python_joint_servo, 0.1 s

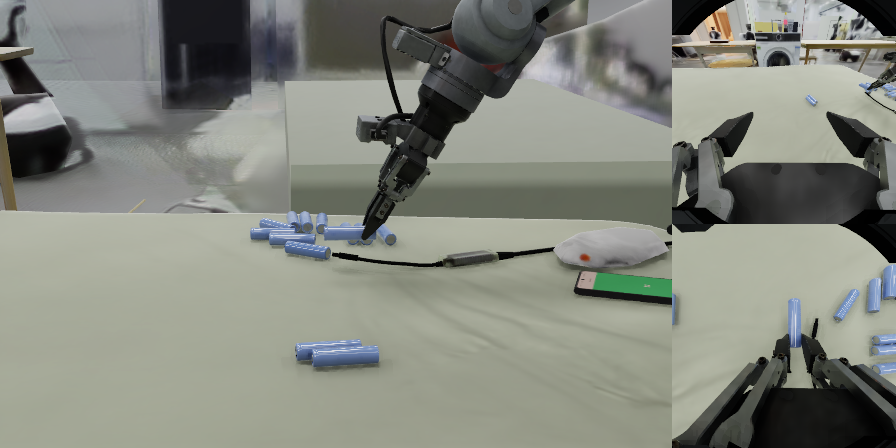R joints 21 50 -82 77 117 -25 28, 662 -220 65, 50 6 -86, 13 -99 0, 18. L joints 100 -73 -29 -129 -13 13 -2, 415 207 170, 95 -15 -27, -15 -99 2, 98. Camera 627 888 364, 6 -97 -25, -100 -7 0
right.servo_j([0.361, 0.867, -1.431, 1.337, 2.039, -0.433, 0.495])
right.gripper.move(0.018)
left.servo_j([1.748, -1.267, -0.512, -2.259, -0.226, 0.219, -0.041])
left.gripper.move(0.098)

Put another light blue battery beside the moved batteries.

right.servo_j([0.354, 0.937, -1.420, 1.426, 2.104, -0.385, 0.630])
right.gripper.move(0.011)
